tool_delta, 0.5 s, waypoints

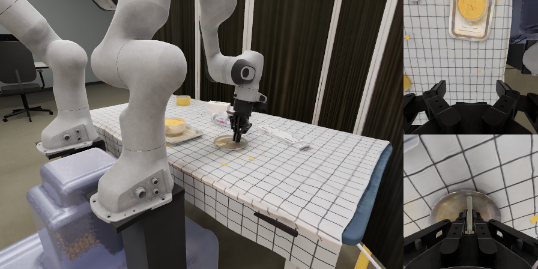R 143 368 879, -16 98 -11, 43 -4 -90, 8. L -286 87 1150, -1 100 0, -69 0 -73, 85. Camera 397, 0 38 93, 100 0 0

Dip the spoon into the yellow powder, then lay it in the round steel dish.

R505494495504502499492
